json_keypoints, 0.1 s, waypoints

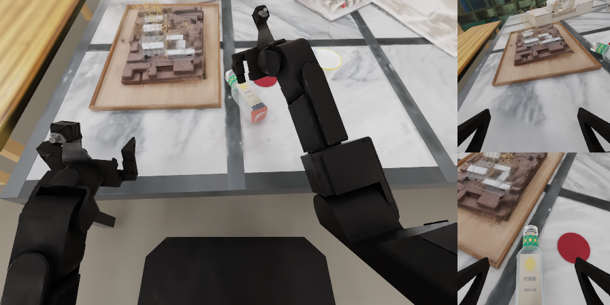R 695 -36 153, 72 35 -60, 44 -90 0, 99. L 439 273 167, 95 5 -31, -1 -98 -18, 100. Base. Camera 219 26 516, 48 0 -88, 0 -100 0
{"right": {"points": [608.8, -78.0, 225.5, 668.9, 17.3, 153.2, 720.7, -89.5, 152.9]}, "left": {"points": [325.2, 267.2, 204.0, 438.6, 214.3, 156.0, 439.4, 332.0, 177.1]}, "base": [0.0, 0.0, 0.000]}

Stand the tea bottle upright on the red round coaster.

{"right": {"points": [635.8, -67.9, 231.9, 673.6, 15.8, 134.1, 726.4, -91.9, 135.9]}, "left": {"points": [325.5, 266.9, 204.5, 438.8, 214.3, 156.2, 439.4, 331.8, 177.0]}, "base": [-1.1, 0.0, 0.000]}
